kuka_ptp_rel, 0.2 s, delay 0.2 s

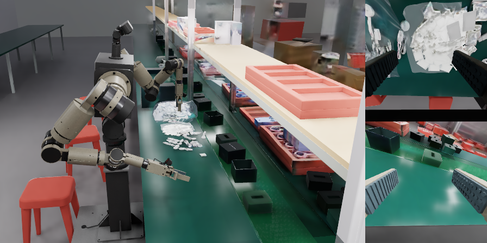R joints 55 -95 80 117 -57 -13 -147, 297 -464 124, 93 -5 -37, 5 -96 27, 76. L joints -128 -72 120 -116 -42 133 -49, 378 453 130, -3 2 -100, 1 -100 -2, 76. Camera 93 -1769 858, 13 93 -34, 99 -14 0

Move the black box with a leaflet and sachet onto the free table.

R: PTP_REL {A1 8.17, A2 -0.92, A3 -1.55, A4 -2.39, A5 3.98, A6 -8.81, A7 -0.06}
